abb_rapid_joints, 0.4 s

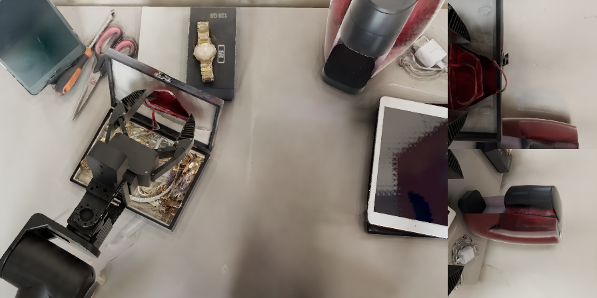R joints 24 -9 -47 -161 -27 62 38, 368 -331 218, 93 27 -27, 28 -96 1, 94. L joints 7 40 -12 -130 34 24 1, 488 123 132, 84 -52 -16, -53 -85 -2, 83. Camera 173 55 954, 27 -2 -96, -6 -100 0
T_ROB_R: MoveAbsJ [24.2,-8.8,-47.5,-160.6,-27.0,61.6,37.6], vmax, fine, tool0;
T_ROB_R: g_MoveTo 94.4;
T_ROB_L: MoveAbsJ [6.9,39.7,-12.1,-130.0,34.0,23.5,0.9], vmax, fine, tool0;
T_ROB_L: g_MoveTo 82.8;

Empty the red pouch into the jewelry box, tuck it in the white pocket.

T_ROB_L: MoveAbsJ [7.1,35.2,-16.6,-123.5,27.4,14.5,1.6], vmax, fine, tool0;
T_ROB_L: g_MoveTo 75.6;
